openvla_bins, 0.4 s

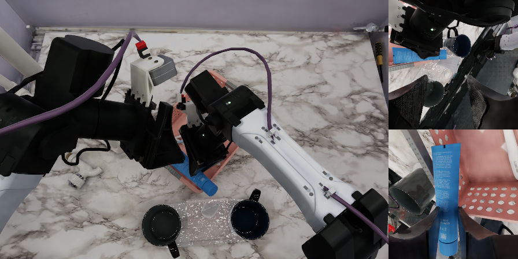R 4 89 645, -42 45 79, 80 -22 55, 23. L -42 28 471, 78 9 62, 55 38 -74, 54. Camera 756, 0 -34 -94

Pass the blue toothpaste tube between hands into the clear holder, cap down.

138 124 113 167 93 140 0 128 128 128 128 128 128 160
